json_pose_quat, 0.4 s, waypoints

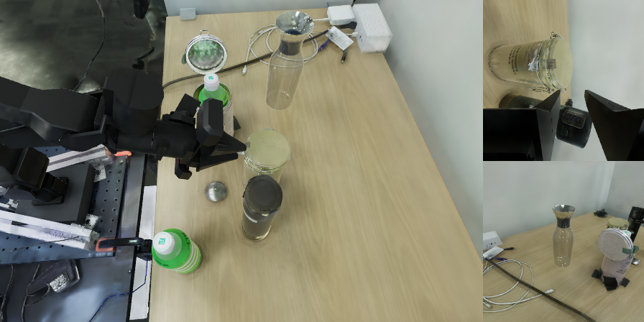R 426 -15 209, 91 -1 -42, 42 -5 91, 31. Camera 417 -244 616, 4 46 -89, 100 -7 1
{"arm": {"position": [0.426, -0.015, 0.209], "rotation": [0.373, 0.613, 0.579, 0.388], "gripper": 0.031}}

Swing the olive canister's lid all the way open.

{"arm": {"position": [0.446, -0.049, 0.164], "rotation": [0.448, 0.577, 0.617, 0.294], "gripper": 0.030}}
